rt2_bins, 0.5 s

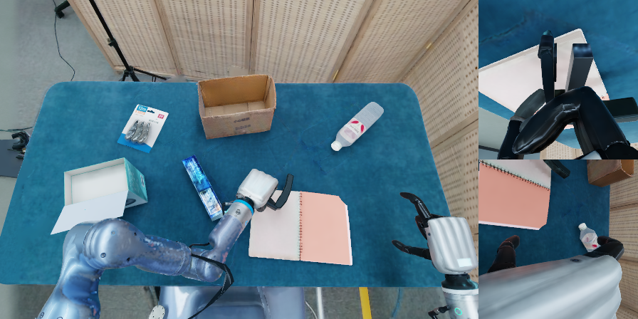R 328 -381 218, 55 39 -74, 80 2 60, 105, tips 10 68 137, 5 159 139, -8 82 87, -26 81 81, -40 82 67. L 403 -96 59, -24 -44 -86, 87 -48 0, 25, tips 14 100 106, 33 121 133, 33 87 88, 41 86 64, 54 82 51. Camera 216 -19 821, 38 1 -93, 2 -100 0

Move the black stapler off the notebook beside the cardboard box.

0 128 128 128 128 128 128 0 128 128 128 128 128 128 128 128 128 128 128 128 128 128 128 180 141 124 129 127 125 255 128 128 128 128 128 128 128 128 128 128 128 128 128 128 128
